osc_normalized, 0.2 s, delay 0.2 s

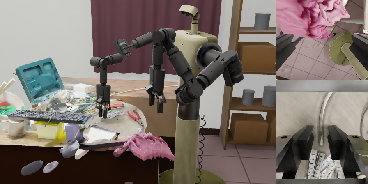R 542 -147 43, 7 6 -100, 67 -74 0, 22. L 419 410 293, 2 -1 -100, 1 -100 1, 78. Camera 949 1611 857, -32 -88 -34, -94 35 0

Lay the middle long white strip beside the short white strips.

[-0.155, -0.085, 0.000, 0.000, 0.035, -0.093, 0.37, 0.000, 0.000, 0.000, 0.000, 0.000, 0.000, -1.00]
